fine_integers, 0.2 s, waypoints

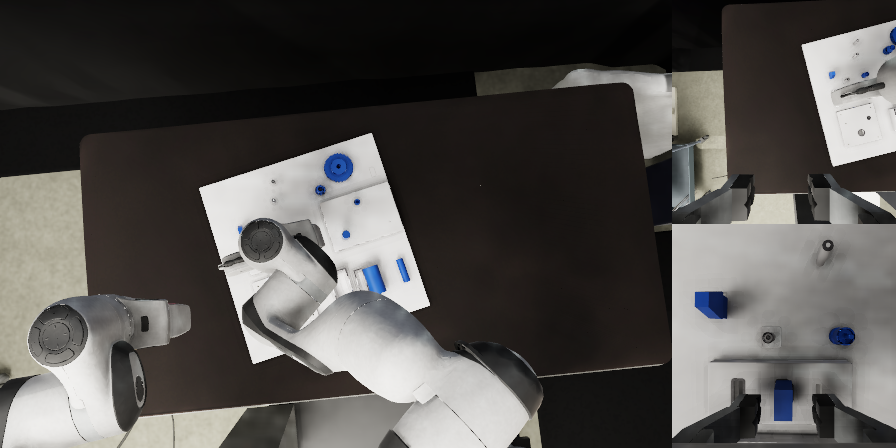R 478 137 36, -2 2 -100, 22 -98 -2, 36. L 381 350 291, 1 2 -100, -3 -100 -2, 37. Camera 402 23 1285, 10 -1 -99, -10 -99 0
47811,13665,3621,-31036,-3475,324,3607,38054,35012,29138,-31247,470,-162,3653

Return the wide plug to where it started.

47830,13914,3094,-31268,-3363,33,3603,38069,35019,29154,-31247,469,-163,3650
